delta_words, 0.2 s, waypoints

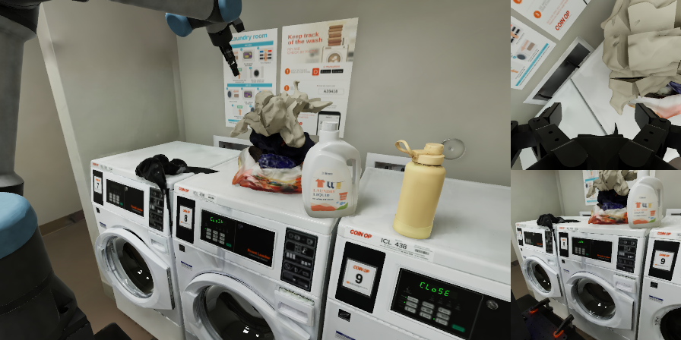R -85 -68 1001, 26 77 59, 31 51 -80, 85. Camera 402, 0 33 94, 100 0 0

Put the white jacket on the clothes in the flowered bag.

R left 9 up 7 near 6 tipaway 1 ccw 3 tipright 2 open 1
